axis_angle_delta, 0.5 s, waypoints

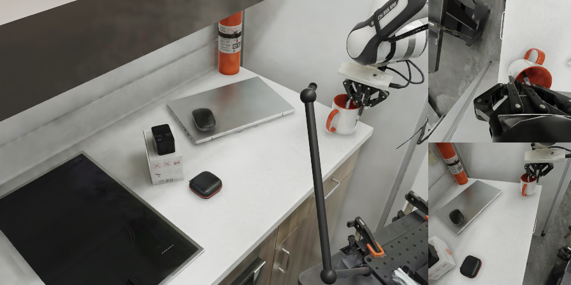R 485 -141 87, 0 -1 -100, 92 38 0, 5. Camera -166 723 812, 66 -38 -65, -50 -87 0

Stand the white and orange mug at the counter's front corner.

position: 0.4 -0.1 -0.1; rotation: 0.19 0.07 0.98 0.8; gripper: 0.0
